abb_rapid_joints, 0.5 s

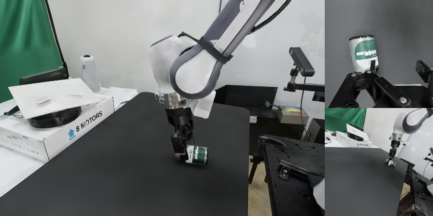R joints 8 11 -8 -137 0 133 0, 432 -9 104, -27 -3 -96, 2 100 -3, 72. Camera 351 478 508, 29 -84 -46, -94 -33 0
MoveAbsJ [7.9,11.4,-8.4,-136.6,0.2,133.3,0.2], vmax, fine, tool0;
g_MoveTo 72.2;

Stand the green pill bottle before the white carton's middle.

MoveAbsJ [6.0,30.0,-8.9,-109.4,-0.5,103.2,-5.6], vmax, fine, tool0;
g_MoveTo 84.4;
